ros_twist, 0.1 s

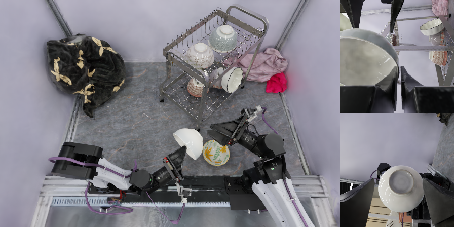R 142 -122 296, 56 82 12, 18 2 -98, 78. L 87 -19 223, 52 -84 15, 19 -6 -98, 4. Camera -170 9 954, 50 3 -87, 1 -100 -3

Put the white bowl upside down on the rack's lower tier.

right_twist: {linear: {x: 0.000, y: 0.000, z: 0.000}, angular: {x: 0.00, y: 0.00, z: 0.00}}
right_gripper: {position: 0.078}
left_twist: {linear: {x: 0.000, y: 0.000, z: 0.000}, angular: {x: 0.00, y: 0.00, z: 0.00}}
left_gripper: {position: 0.000}
